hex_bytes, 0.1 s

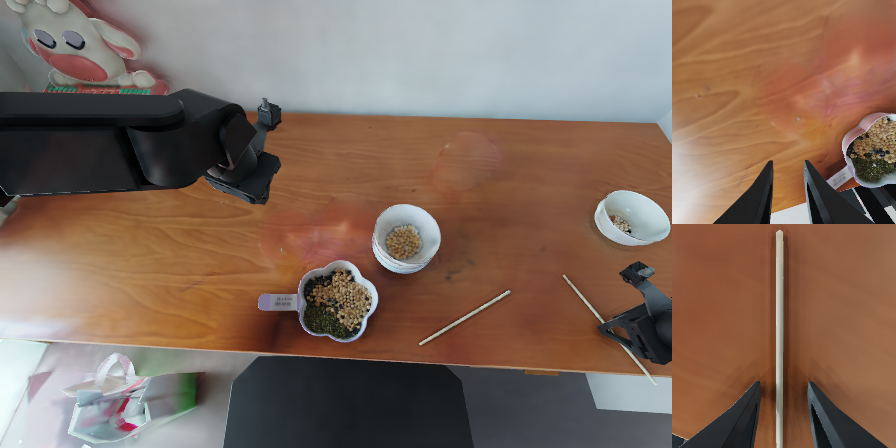R 493 554 103, -10 96 24, 91 -1 41, 35. L -130 399 279, 6 99 13, 90 0 -43, 23. Base. Camera 567, 0 87 49, 100 0 0

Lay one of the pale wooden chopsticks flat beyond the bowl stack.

8167E87EA8118087D3FFF800800800800800800C35800800800
